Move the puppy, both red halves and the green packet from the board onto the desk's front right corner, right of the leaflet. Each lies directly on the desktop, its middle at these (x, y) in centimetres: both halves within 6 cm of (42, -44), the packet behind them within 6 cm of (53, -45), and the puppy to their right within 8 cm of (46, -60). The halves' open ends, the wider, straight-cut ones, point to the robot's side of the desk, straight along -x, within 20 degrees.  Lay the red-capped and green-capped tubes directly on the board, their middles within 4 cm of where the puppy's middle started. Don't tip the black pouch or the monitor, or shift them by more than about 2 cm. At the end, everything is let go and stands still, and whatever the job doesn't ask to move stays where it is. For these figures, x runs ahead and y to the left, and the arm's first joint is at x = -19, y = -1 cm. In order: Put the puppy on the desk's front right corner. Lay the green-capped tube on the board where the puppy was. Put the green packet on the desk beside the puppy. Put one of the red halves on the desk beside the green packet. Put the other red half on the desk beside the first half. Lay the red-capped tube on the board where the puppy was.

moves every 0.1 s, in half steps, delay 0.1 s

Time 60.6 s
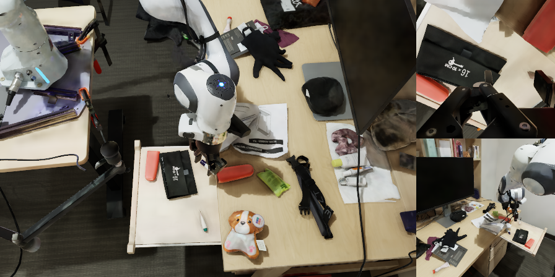C563 R493754350488598483566495425053e439631444

R413500534504460498500
R409502533504456498500
R423500532504464498500
R418506532504460498500
R415512530504456498500
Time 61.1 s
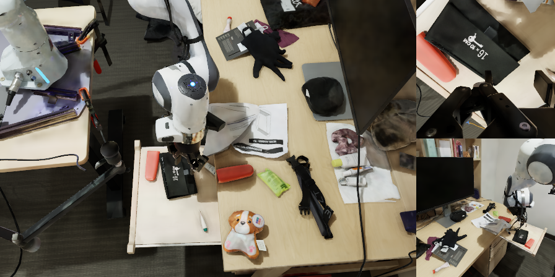C563 R479756352491598482581497441053e436624444

R427510527504462498500
R421514525504462498500
R420516524504458498500
R431512523505462497500
R432510521504464498500
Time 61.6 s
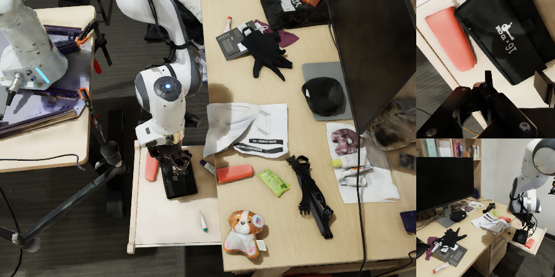C563 R466762354493598482592499461053e434619440

R439504519503464497500
R444502520503466497500
R449500520501470498500
R462492517501478498500
R469490515500480497500
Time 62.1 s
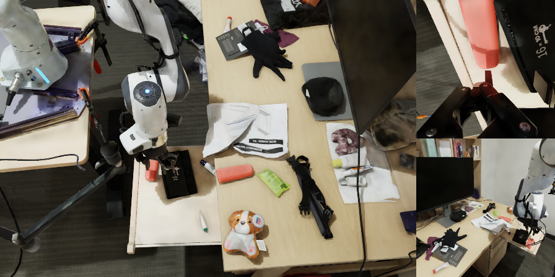C563 R456767355496598483597500477053e432617432

R473490516500482497500
R471490515500482497500
R470490514498484499500
R471488512498484499500
R471488512498484499500
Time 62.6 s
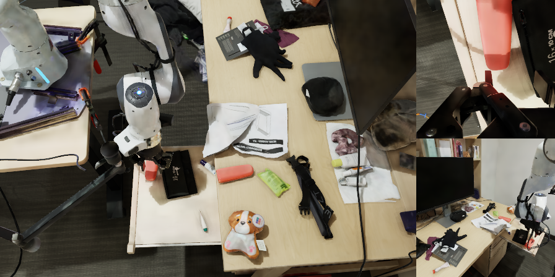C563 R453769355497599483599500484053e431616428

R473488514500484500500
R477486512500488500500
R483482511498490499500
R488480511498492499500
R488480511498492499500
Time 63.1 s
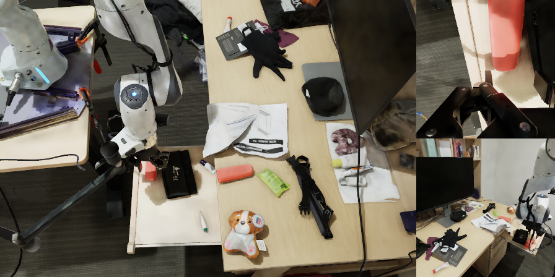C563 R450770355498599484599500488053e430615425

R488480511498494499500
R487482512498494499500
R488484511
R491488508
R495492503
